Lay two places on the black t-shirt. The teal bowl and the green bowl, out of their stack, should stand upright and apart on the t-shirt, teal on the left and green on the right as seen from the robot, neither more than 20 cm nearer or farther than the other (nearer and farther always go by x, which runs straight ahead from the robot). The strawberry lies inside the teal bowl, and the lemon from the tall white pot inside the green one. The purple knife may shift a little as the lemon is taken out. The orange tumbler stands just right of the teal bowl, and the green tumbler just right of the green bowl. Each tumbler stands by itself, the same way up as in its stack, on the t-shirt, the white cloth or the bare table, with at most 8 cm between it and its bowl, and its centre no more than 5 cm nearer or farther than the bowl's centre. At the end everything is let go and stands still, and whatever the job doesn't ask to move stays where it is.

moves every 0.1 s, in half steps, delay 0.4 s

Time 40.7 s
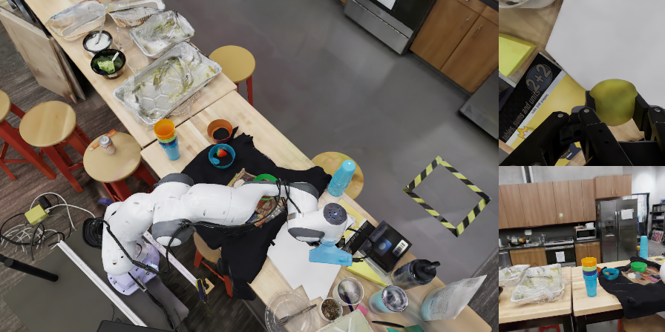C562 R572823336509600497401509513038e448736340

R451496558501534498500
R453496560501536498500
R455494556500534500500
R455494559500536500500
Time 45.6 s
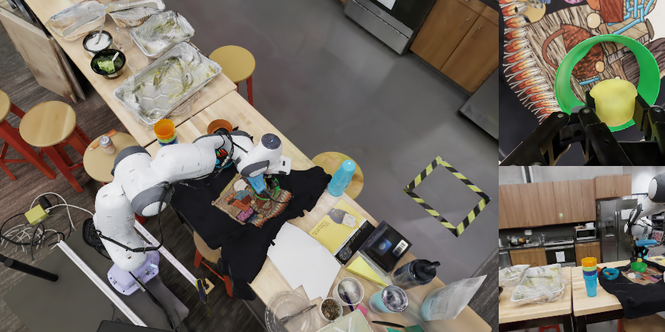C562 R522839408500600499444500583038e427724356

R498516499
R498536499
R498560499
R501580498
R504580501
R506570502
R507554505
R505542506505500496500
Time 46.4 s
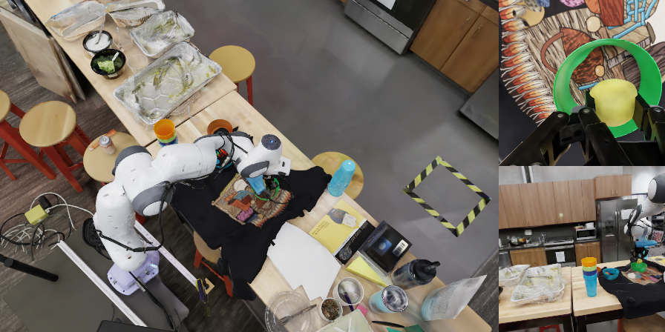C562 R521842407499600499444501583038e428725357

R504528505505500496500
R504520505507500497500
R501514506507500497518
R501512506507500497518
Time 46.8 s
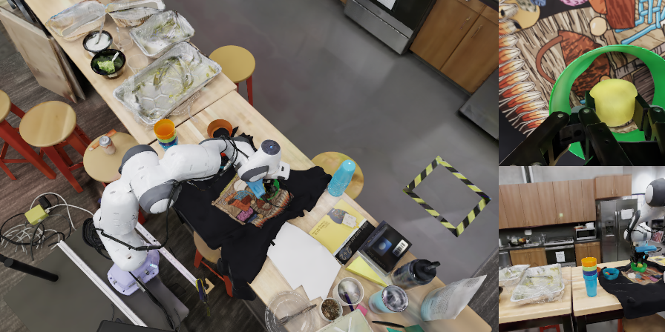C562 R521852407499600497444501583038e431727360

R501512506507500497515
R501512506507500497505
R499510504
R499508504
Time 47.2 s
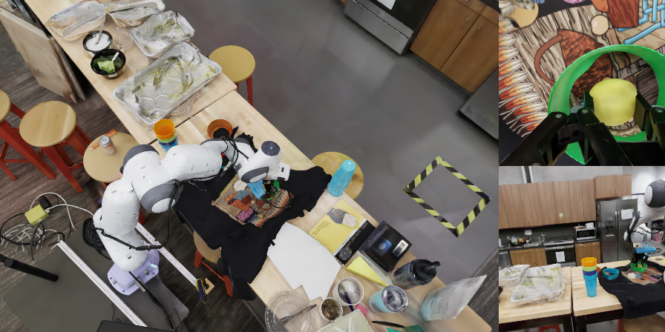C562 R521853407499600497444502583046e432728360

R500504503
hold
hold
hold
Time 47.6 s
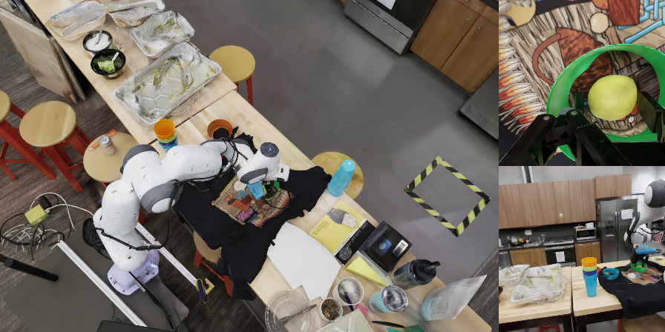C562 R521854407500600499444501583056e432728360

hold
R500474500
R500446500
R495408504
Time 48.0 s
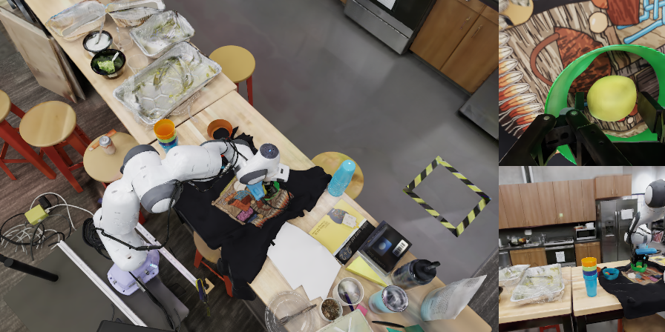C562 R521855407500600500444500583056e432728360

R488376503
R454366509498500503473
R424370517499500504473
R404396520498500503476
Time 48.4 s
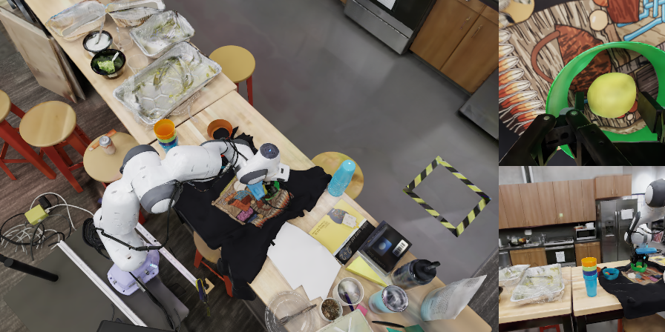C562 R522853408501600501444500583056e431727359

R394422521498502503487
R394442515495504504500
R397452510495504504500
R400452510495504504500
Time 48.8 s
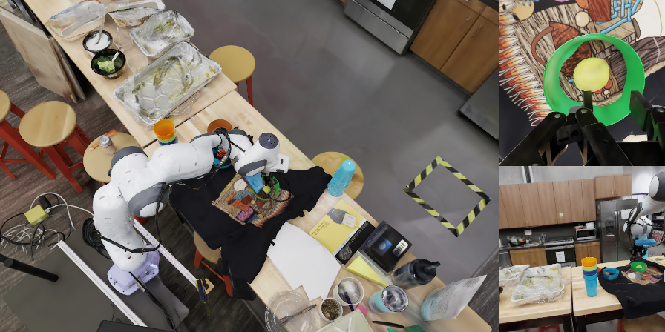C562 R518836411500600504443497582037e424722355

R404450507496504502500
R404448507496504502500
R401446508
R401446508496504502500
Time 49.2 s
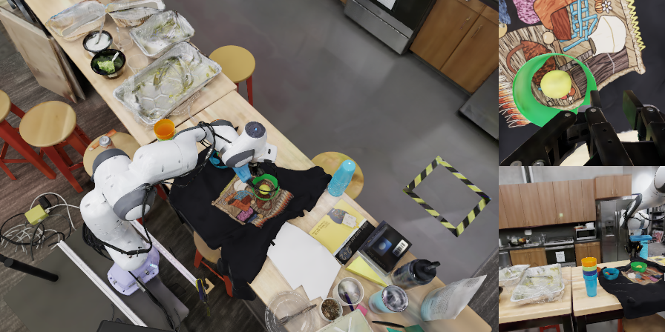C562 R505827417499600505442495581029e415718350

R401448508496506502500
R403448509499506502500
R405450509499506502500
R403450509499506504500
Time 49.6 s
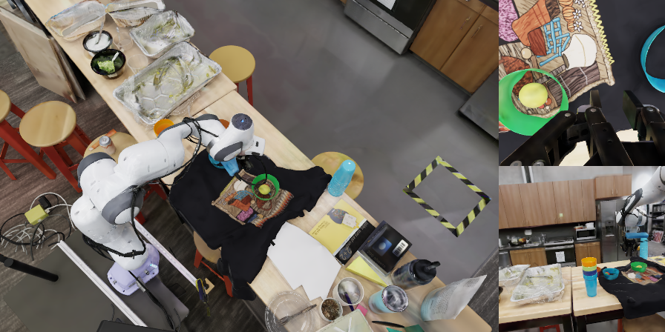C562 R493821421497600506442494581029e408716346

R401448511499506504500
R403450512499506504500
R403450512499506504500
R402450514499506504500
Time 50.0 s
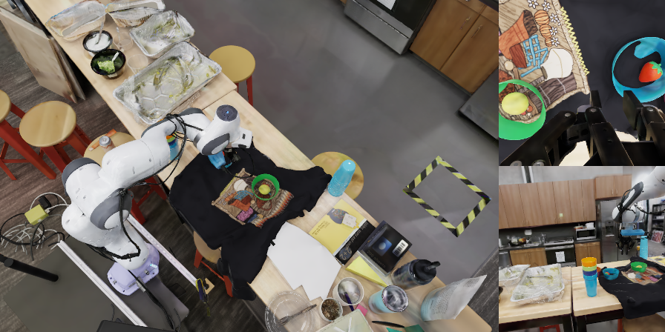C562 R481814426497600507442493581029e401714341

R405450513499506504500
R403452512499506504500
R403454512500506503500
R404458510500506503500
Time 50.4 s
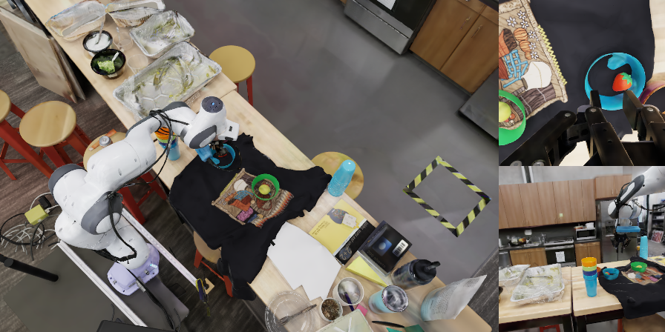C562 R470808429496600508442492581029e395713338

R403462512498506503500
R400466512498506503500
R403470512498506503500
R402478514498506503500
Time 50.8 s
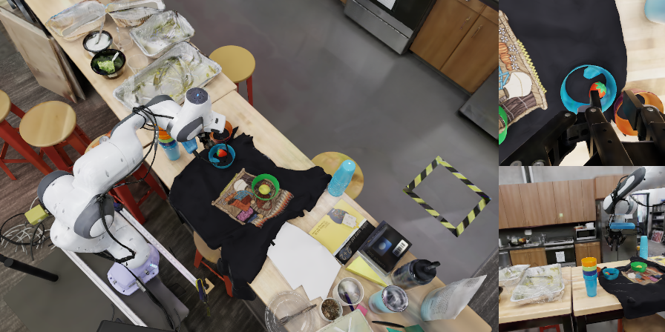C562 R456801435495599510442489581029e390713333

R404482515498506503500
R407488513498506503500
R430490504498506503500
R441494500496506502500
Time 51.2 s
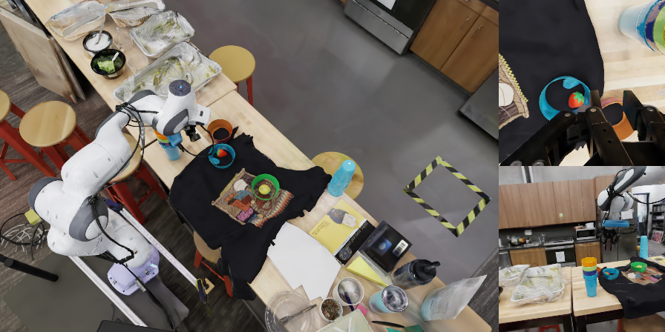C562 R443796440495599511442488580029e386714330

R451496497496506502500
R452496498496506502500
R457496499496506502500
R461496497497508500500
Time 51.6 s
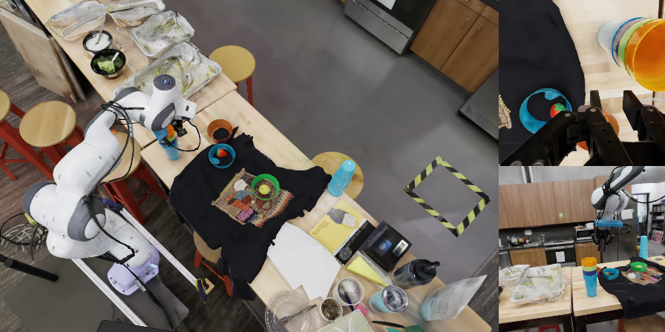C562 R431795444494599511441488580029e384714329

R467496494497508500500
R472496495499506502500
R475496494499506502500
R475496494499506502500
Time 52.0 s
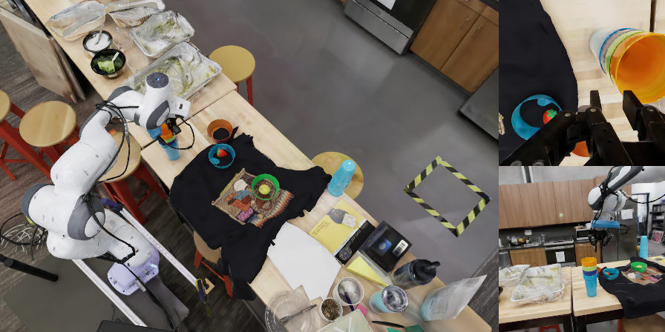C562 R425795446494599510441488580029e383714329

R475496494499506502500
R479496495498506499500
R486494492498506499500
R490494490498506499500
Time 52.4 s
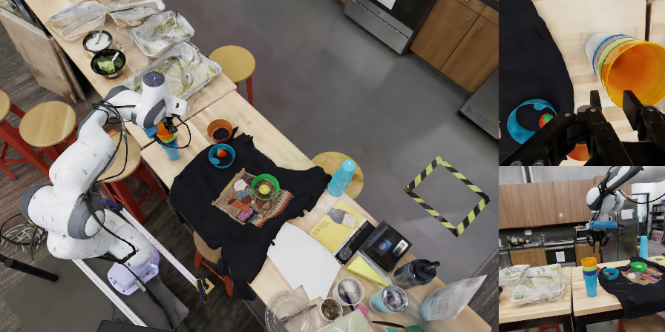C562 R422796447493599510442488580029e383714329

R493494490500506500500
R494494491500506500500
R494494491500506500500
R494494491
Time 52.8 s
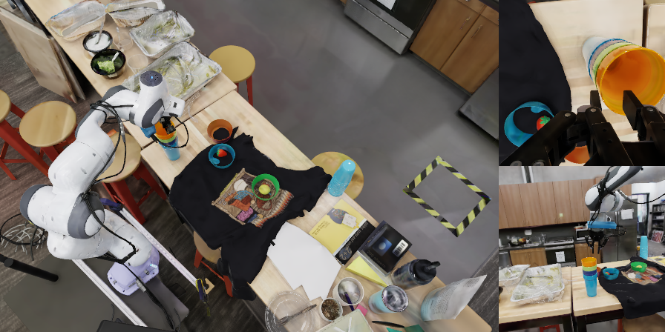C562 R420796447493599510442488580029e383714329

R497496490
R499498492
R502500494
hold
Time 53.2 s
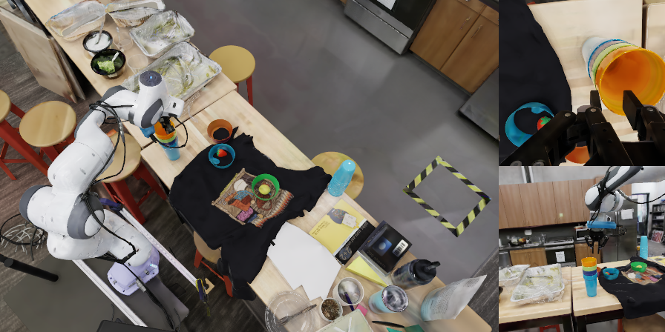C562 R419795447493599510443488581029e382714328

hold
hold
hold
hold
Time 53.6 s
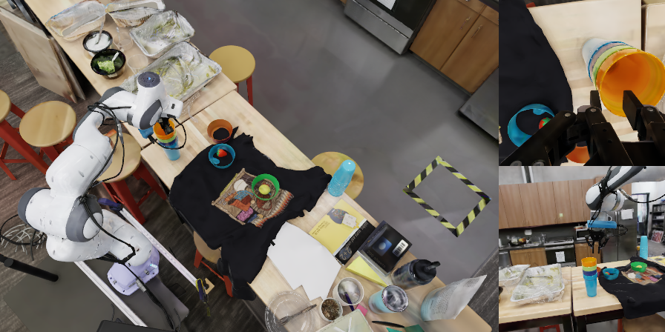C562 R419795446494599511444487582029e382714327

R505518503
R507536505
R508536506
R509540511
R507540515
R506538516
R504530515
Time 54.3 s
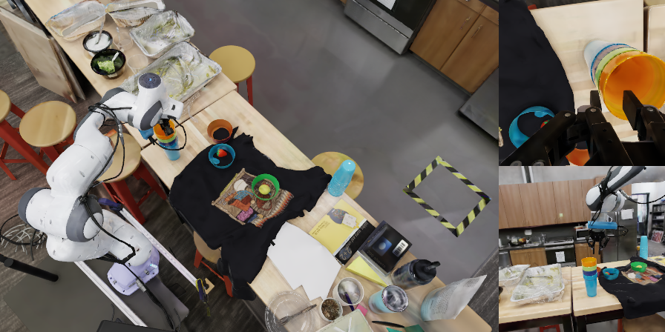C562 R419797445493599510444488582029e382714327

R504526515
R504524515
R504522515
R502520514
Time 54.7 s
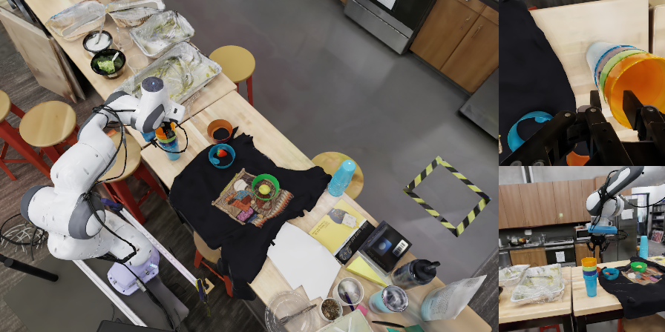C562 R419802445492599509445489582029e383714329

R502518514
R502518514
R502516514
R502514514
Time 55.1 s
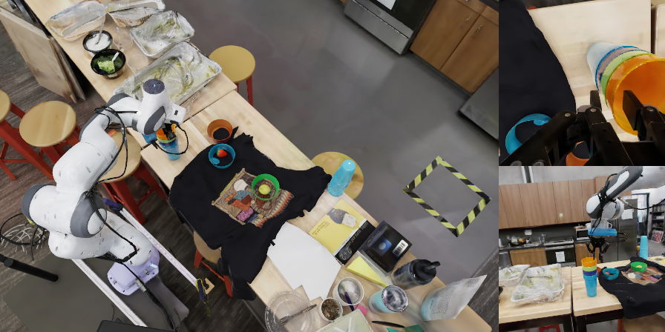C562 R419805446492599509445488582029e384714329

R503510512
R503508512
R503506512
R503506512502498497471
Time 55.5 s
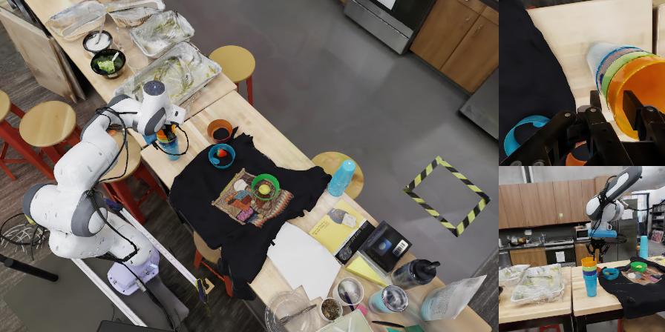C562 R419807446492599509445488582029e384714330

R502506511501498498471
R504504508501500498474
R505502503501500498485
R507500500500500500495
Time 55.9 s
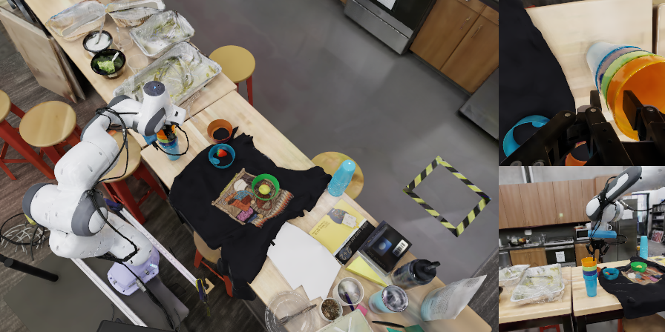C562 R419807446493599509444488582027e384714330

R506500499
R506498499
hold
hold
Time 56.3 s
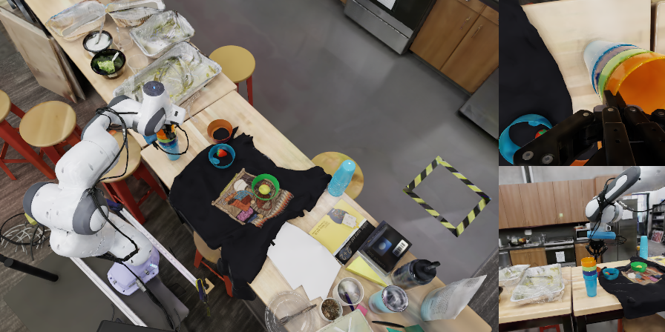C562 R419808447493599510444488582003e385714331

hold
hold
hold
hold
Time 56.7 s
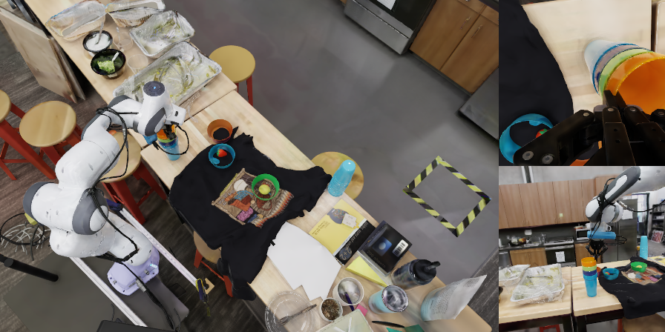C562 R419808447493599510444488582003e384714331

hold
hold
hold
R497480500
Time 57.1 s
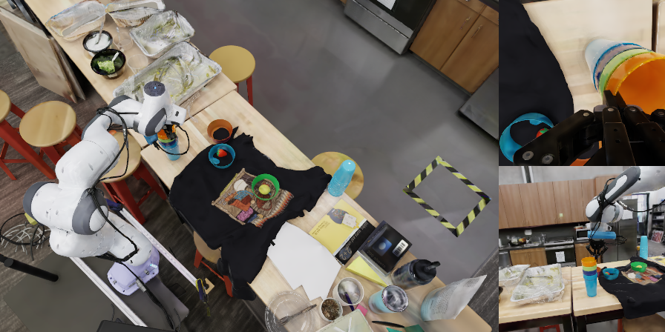C562 R419808447493599510444488582003e384714331

R497462500
R497436500
R498416499
R499388494
R499368492
R500354490
R501350488
R528382481
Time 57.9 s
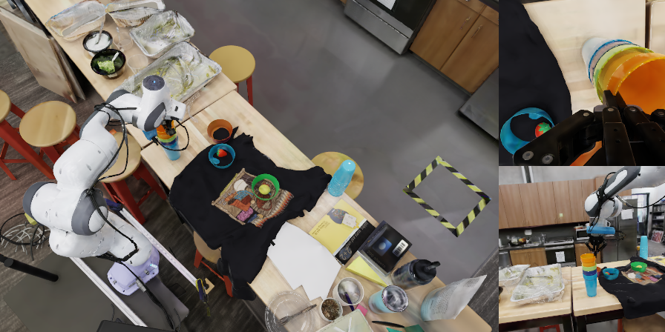C562 R419800448493599510443488582003e384714331

R556416473
R567450472
R579476468
R584492469
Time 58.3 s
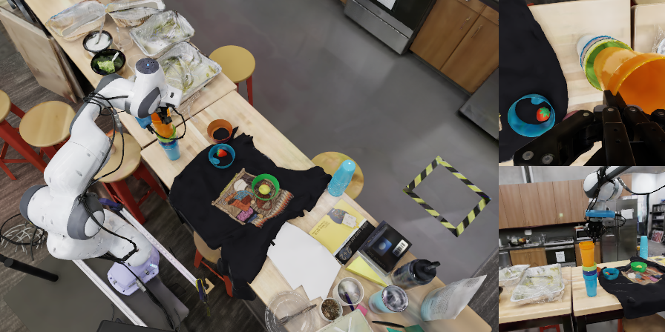C562 R419780448493599511442487581003e383714328

R583500470
R585510470
R585516470
R581518472
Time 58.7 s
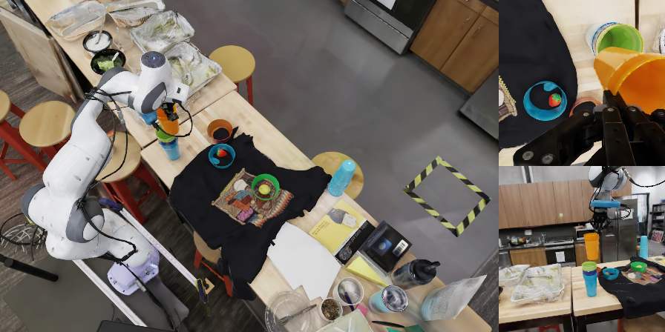C562 R429772444493599511444487582003e383714328

R583524473
R583528476
R581532479
R583534480
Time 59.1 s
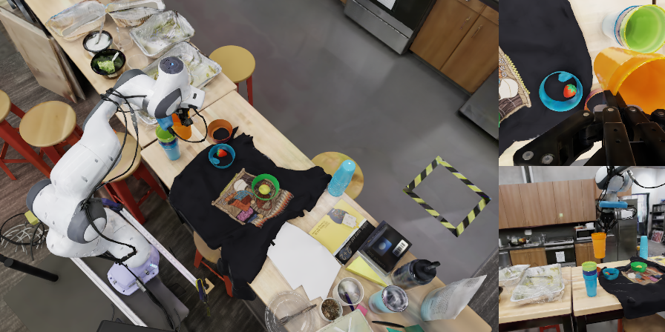C562 R442774439493599510444488582003e386714329

R586538480
R583538480
R584538479
R584540479
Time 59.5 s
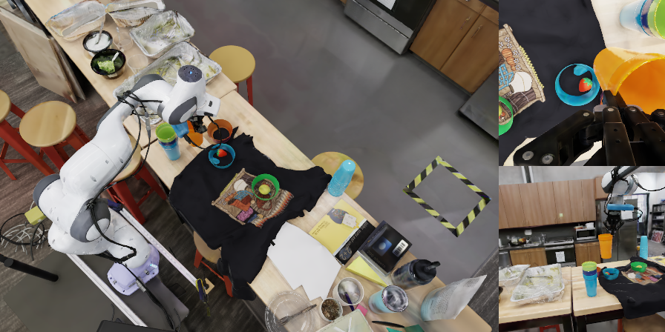C562 R454778434492599509444488582003e389713332

R583538480
R586538480
R587538481
R584534482
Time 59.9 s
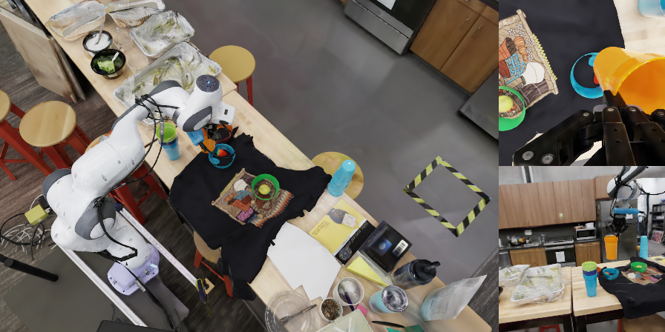C562 R467783430492599509444488582003e393713334

R586538483
R586540483
R583542483
R575554487
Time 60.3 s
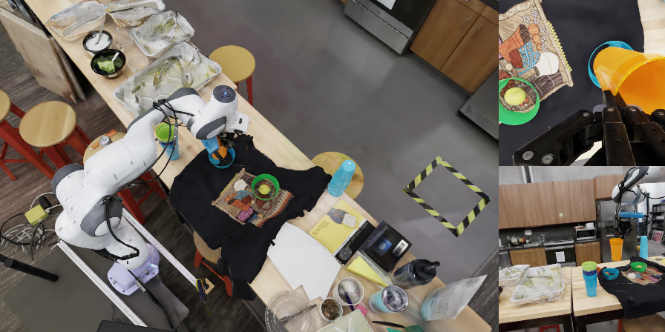C562 R477789426492599510444487582003e396713337

R569564490
R559570493
R543580499
R530586502
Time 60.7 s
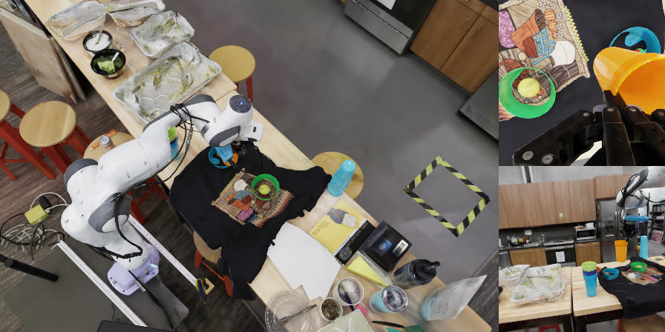C562 R490796422492599510444487582003e403714341

R517584504
R507564505
R499554504
R497544505
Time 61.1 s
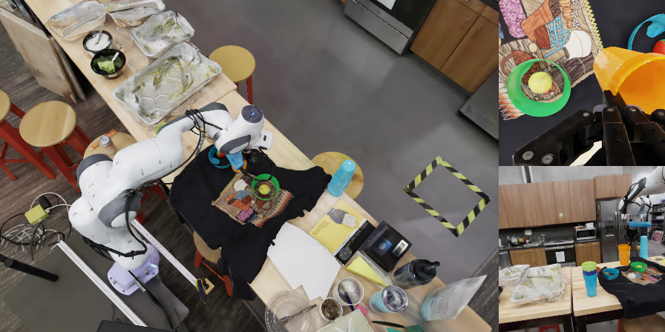C562 R498805419492599509444488582003e408715345

R494540505
R492538504
R492534504
R491530506506502499496
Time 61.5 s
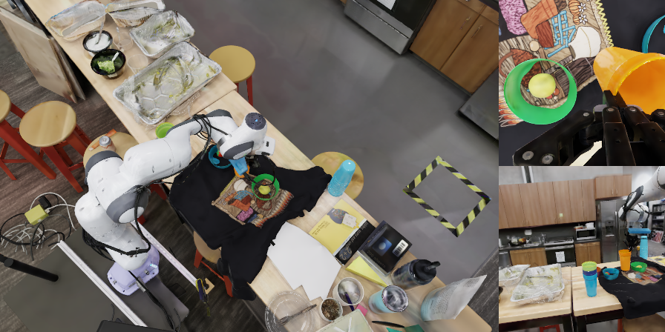C562 R501817419492599507444490582003e412717348

R493526507506502499496
R493522507506502499496
R491522509506502499496
R491520509506502499496
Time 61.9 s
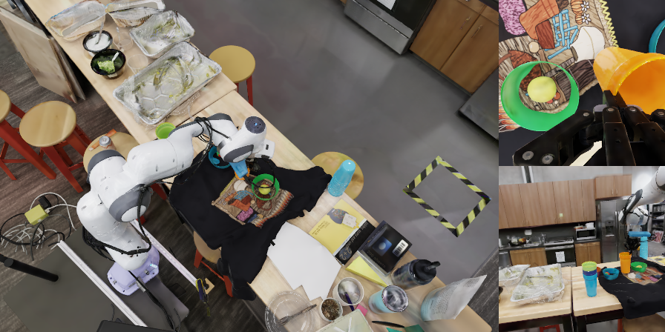C562 R501822419493599507443490582003e413717349

R490516507506502499496
R490510507506502499496
R490506507507502500496
R491504509507500500496
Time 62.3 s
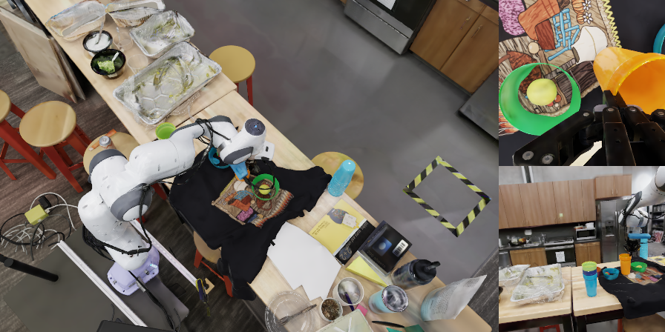C562 R502825419493600507444490582003e414718350

R491502509506500499496
R490502507
R491502506
R490500503
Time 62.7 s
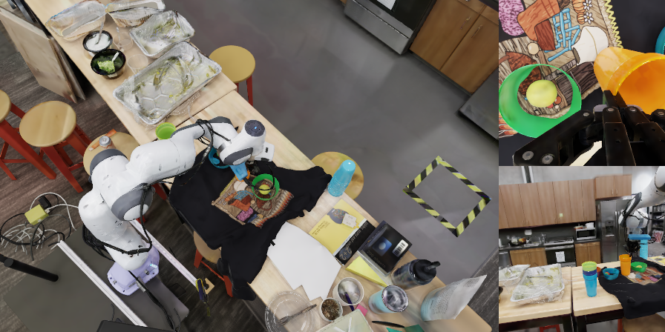C562 R502826419493600507444490582003e414718350

R490500503
R492500501
R493500500
R494500498
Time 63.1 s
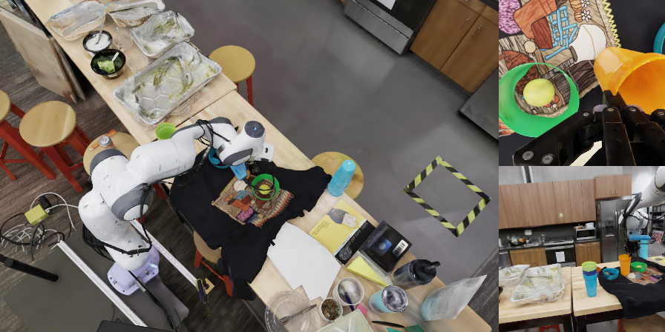C562 R502826420494599509444489582003e414718350

hold
hold
hold
hold
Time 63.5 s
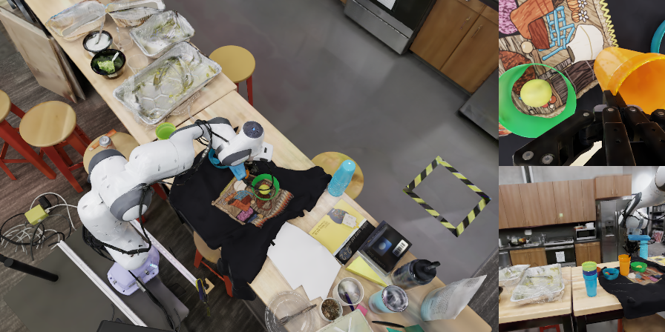C562 R501826420494599510444489582003e414718350

hold
R503498500500502500526
R503498500500502500526
R503498500500502500524
R502498501500500500514
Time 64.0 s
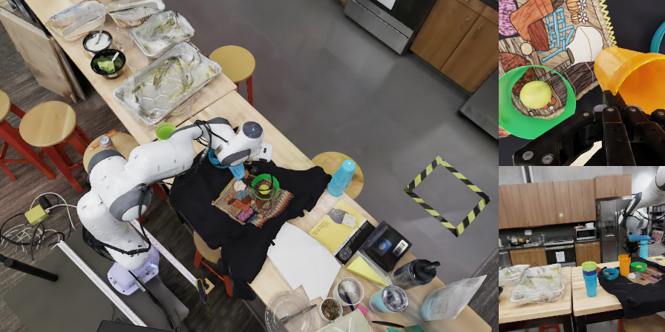C562 R500826420494599510444488582003e413717350

hold
hold
hold
hold
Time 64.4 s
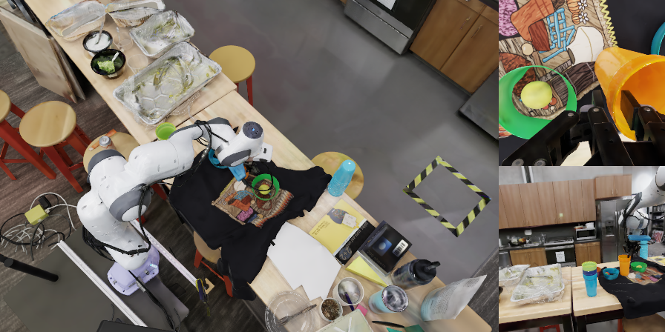C562 R500827420494599510444488582027e413717350

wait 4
R503474500
R504452498
R479430502
R454416506
R427430512
R410446519
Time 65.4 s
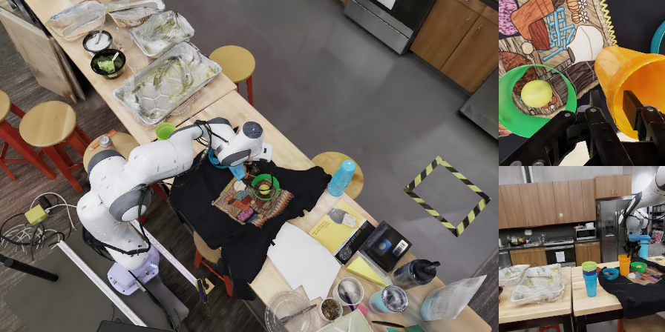C562 R501825420494599510444488582029e413717349

R411468515
R409482511494502501500
R409486507493502500500
R416486504493502500500
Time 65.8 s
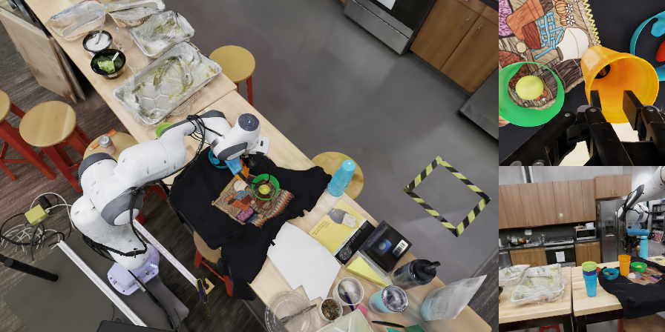C562 R495814423494599512443487581029e408716345

R412484506494502498500
R412482506494502498500
R416484504494502498500
R413482504494502498500
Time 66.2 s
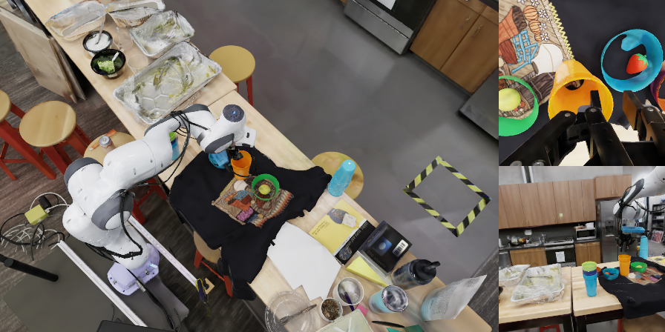C562 R482810428493599512444486581029e402714341

R412482506494502498500
R418484505494502498500
R415484508
R413486509
